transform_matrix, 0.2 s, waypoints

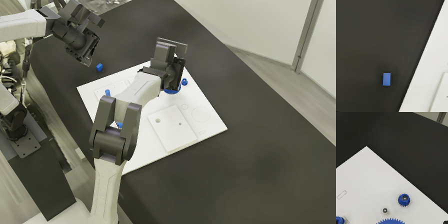R 477 53 85, 65 40 -65, 53 -85 0, 29. L 300 293 101, 48 11 -87, 19 -98 -1, 28. Camera -62 -598 1098, 37 45 -81, 78 -63 0
right matrix: 0.551 0.526 0.649 0.477 0.340 -0.851 0.401 0.053 0.762 0.000 -0.647 0.085; gripper: 0.029
left matrix: 0.856 0.193 0.479 0.300 0.162 -0.981 0.106 0.293 0.491 -0.013 -0.871 0.101; gripper: 0.028

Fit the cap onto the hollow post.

right matrix: 0.541 0.545 0.641 0.477 0.351 -0.839 0.416 0.062 0.764 0.000 -0.645 0.081; gripper: 0.000
left matrix: 0.841 0.181 0.510 0.309 0.151 -0.983 0.100 0.299 0.519 -0.007 -0.855 0.089
